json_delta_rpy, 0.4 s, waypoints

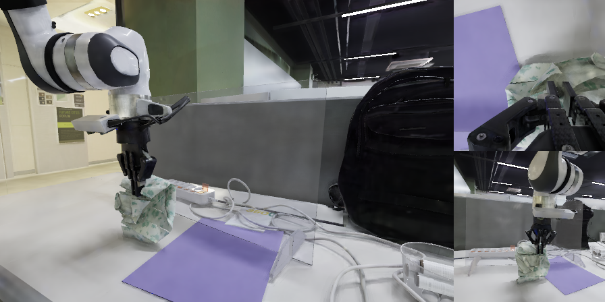R 448 82 146, 4 -1 -100, 20 98 0, 13. Camera 86 -335 303, 89 45 -12, 45 -89 1

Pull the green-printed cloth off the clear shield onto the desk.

{"arm": {"position": {"x": 8.8, "y": -4.0, "z": -60.7}, "rotation": {"roll": 0.1, "pitch": 0.1, "yaw": 0.1}, "grip": 0.00}}
